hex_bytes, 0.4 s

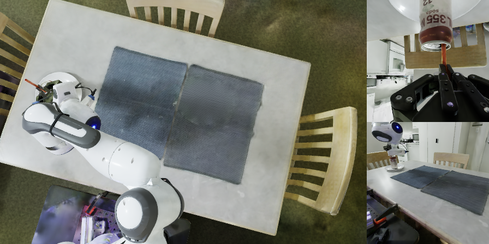R -516 1077 282, -72 50 48, -56 -1 -83, 7. Camera 1253, 1 99 15, 100 -1 0

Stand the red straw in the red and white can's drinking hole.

870802840800800800FFF
